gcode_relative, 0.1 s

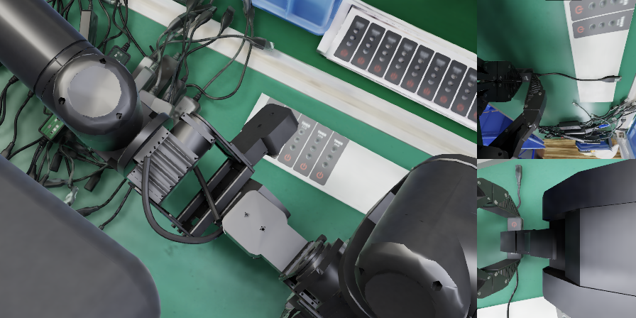R 207 -170 15, 0 0 -100, 99 -11 0, 75. L 213 -159 31, -8 -74 -67, -7 -67 74, 0. Camera 138 -98 750, 20 13 -97, 57 -82 1

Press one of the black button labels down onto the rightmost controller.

T1 G91 G1 X1.2 Y-0.1 Z1.0 A0.0 B-0.3 C-0.1 S63.8
T2 G91 G1 X0.6 Y0.1 Z1.2
